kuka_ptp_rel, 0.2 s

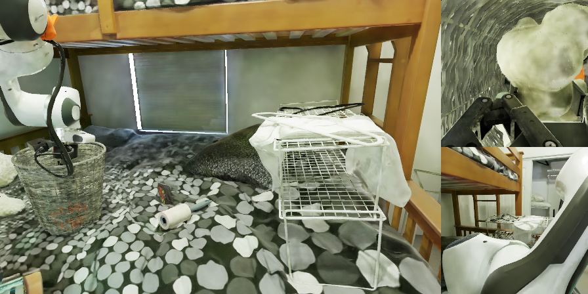R joints 49 28 18 -113 -3 129 60, 202 527 155, -20 -13 -97, -15 98 -10, 57. Camera 193 -470 560, 52 80 -30, 83 -55 -4

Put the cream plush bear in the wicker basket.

PTP_REL {A1 0.22, A2 0.50, A3 -0.18, A4 -0.20, A5 -0.28, A6 0.98, A7 0.27}
GRIP(16.6)
